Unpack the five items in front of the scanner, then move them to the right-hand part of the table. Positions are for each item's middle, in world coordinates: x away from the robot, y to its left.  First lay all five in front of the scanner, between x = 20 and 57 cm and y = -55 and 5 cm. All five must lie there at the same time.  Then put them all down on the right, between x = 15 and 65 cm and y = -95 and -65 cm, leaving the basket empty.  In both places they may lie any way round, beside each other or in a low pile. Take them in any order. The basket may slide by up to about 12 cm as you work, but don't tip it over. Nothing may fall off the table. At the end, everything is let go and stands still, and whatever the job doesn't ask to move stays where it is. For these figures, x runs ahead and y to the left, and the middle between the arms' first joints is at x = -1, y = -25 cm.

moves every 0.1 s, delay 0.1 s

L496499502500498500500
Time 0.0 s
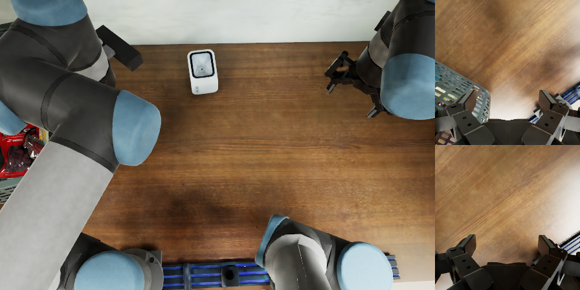C568 R574640332501600501579500439085 L451643325498600498577500436085

L486496507500491500500
L470491515500482500500
L452488520501474500500
L437486522501468500500
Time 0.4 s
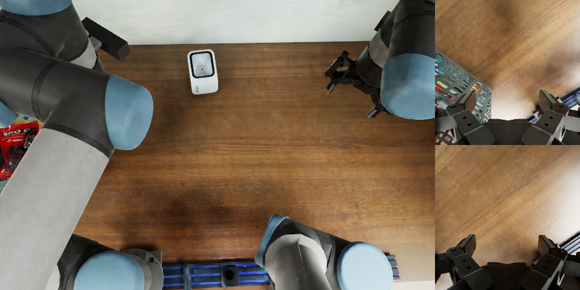C568 R574640332501600501579500439085 L444641328499600498585500447085

L424486520501463500500
L415486516500461499500
L410488508501461499500
L413491500501464500500
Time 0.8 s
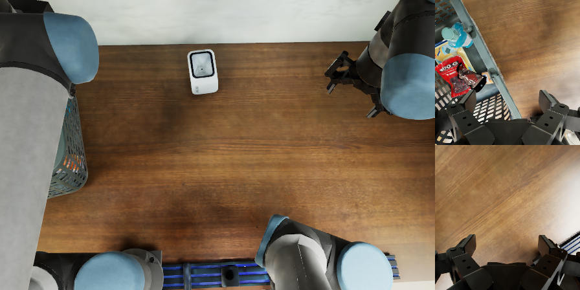C568 R574640332501600501579500439085 L416636335500600499599500490085

L422493494501469500500
L437495492500476500500
L459498493500484500500
L482500496500493500500
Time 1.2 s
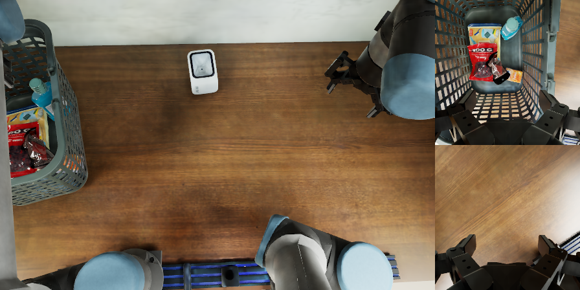C568 R574640332501600501579500439085 L390633333500600500596500526085

L496501499
hold
hold
hold
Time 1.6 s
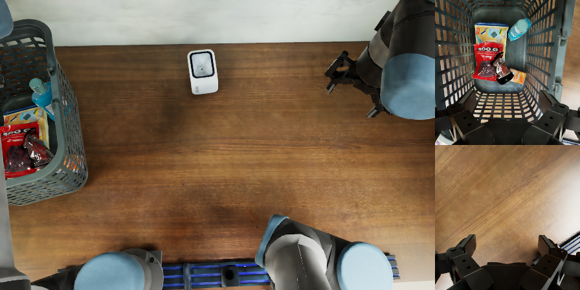C568 R574640332501600501579500439085 L387633333500600500595500530085

hold
L500503501499501500500
L499508507499505500500
L498514514499512500500
L498521522500519500500
L498528527500525500500
L499535531500529500500
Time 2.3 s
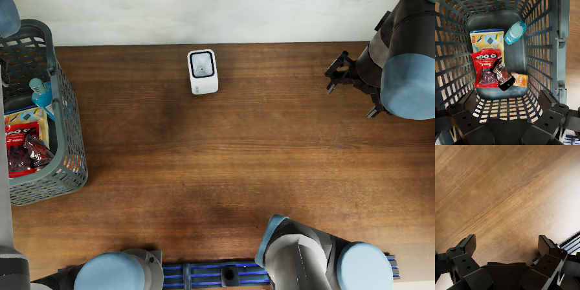C568 R574640332501600501579500439085 L386637337500600500598500518085

L500539533499531500500
L501542534499533500500
L502543533499533500500
L502543530500533499500
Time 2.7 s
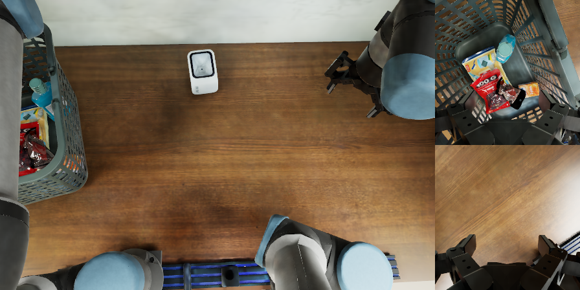C568 R574640332501600501579500439085 L386651351499600500597501475085

L503541527499531499500
L504538523499528500500
L504533518499523500500
L504526513500518500500
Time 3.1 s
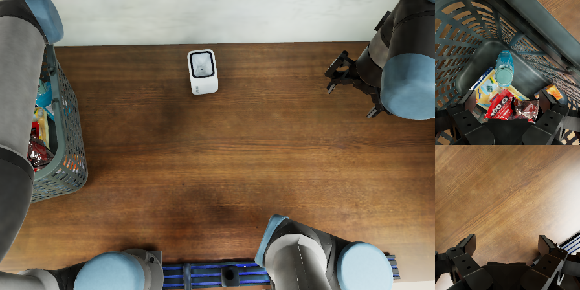C568 R574640332501600501579500439085 L386665360500600500581500441085

L502517508500511500500
L502509503500505500500
L501503500
L501502498
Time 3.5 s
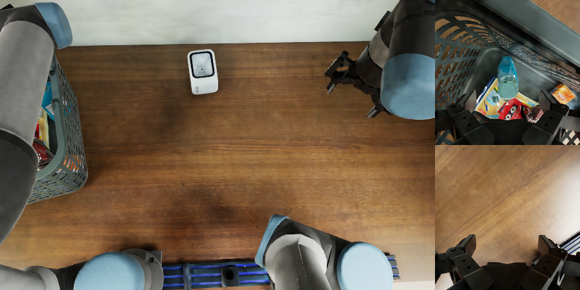C568 R574640332501600501579500439085 L387670364500600501573501432085

L501502498
L501502499
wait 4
L500507499
L500512499
L500515500499501500500
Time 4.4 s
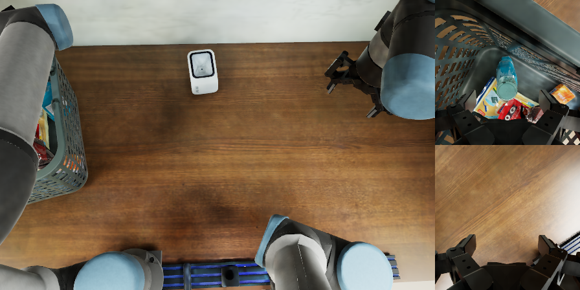C568 R574640332501600501579500439085 L387672363500600500573500431085

L500513500
L500513500
L499512500
L499511500
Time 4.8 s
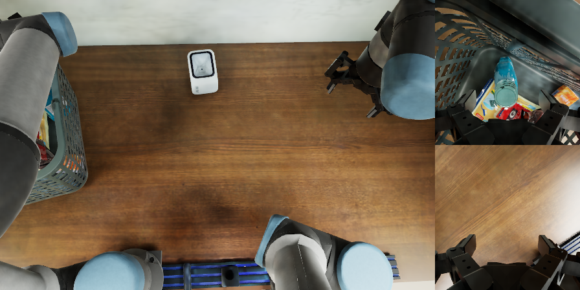C568 R574640332501600501579500439085 L387676363500600500572500431085

L499509500
L500507500
L499504500500500500460
L499501500500500500460
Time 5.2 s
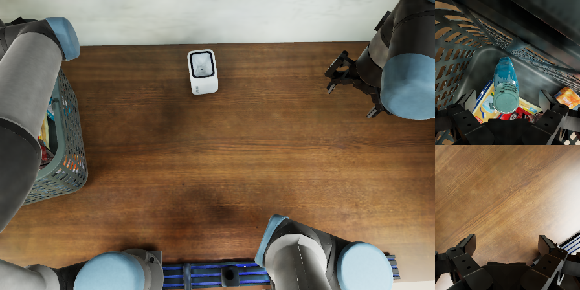C568 R574640332501600501579500439085 L387679363500600500572500431085

L499500500500500500460
L500500500500500500460
L500500500500500500460
L500500500500500500460
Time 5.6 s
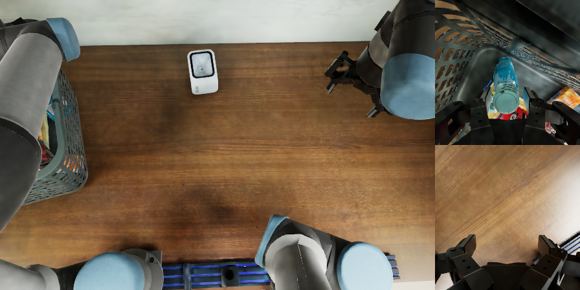C568 R574640332501600501579500439085 L387679363500600500572500431044

L500500501500500500467
L500500501500500500470
L500494500500500500470
L500488500500500500470
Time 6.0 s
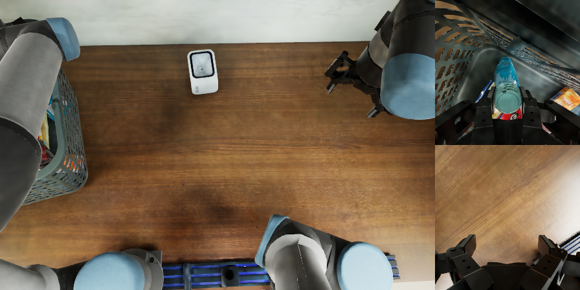C568 R574640332501600501579500439085 L387679363500600499572499431030

L500482500
L500481501
L500486501
L499492502
